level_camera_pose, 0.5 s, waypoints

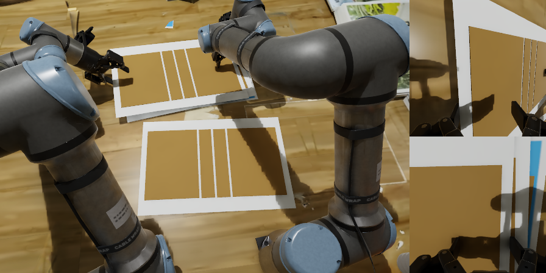R 100 839 749, -12 99 -2, 97 12 22, 80. L -299 799 656, 60 79 13, 77 -61 18, 80. Camera 852, 1 89 46, 100 -1 0
R525710437488599498597512522080 L425700414560579513577439518080

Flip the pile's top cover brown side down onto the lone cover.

R525710437488599497597513522080 L423695414588542520541409510064
